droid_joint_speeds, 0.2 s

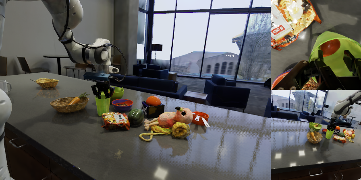R joints -4 13 10 -119 -3 133 -2, 574 60 83, -1 0 -100, -16 99 0, 43. Camera -123 -466 387, 88 41 -26, 43 -90 4

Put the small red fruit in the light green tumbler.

[0.00, 0.00, 0.00, 0.00, 0.00, 0.00, 0.00, 0.56]
